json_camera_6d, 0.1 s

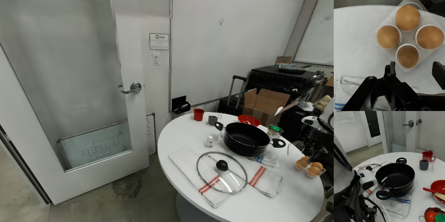R 715 231 683, -1 88 47, -34 44 -83, 54. Camera 602, 2 -88 -47
{"arm": {"position": [0.715, 0.231, 0.683], "rotation": [0.941, 0.171, -0.293, -0.339, 0.437, -0.833], "gripper": 0.054}}

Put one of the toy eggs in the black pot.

{"arm": {"position": [0.714, 0.248, 0.692], "rotation": [0.941, 0.169, -0.292, -0.337, 0.433, -0.836], "gripper": 0.053}}
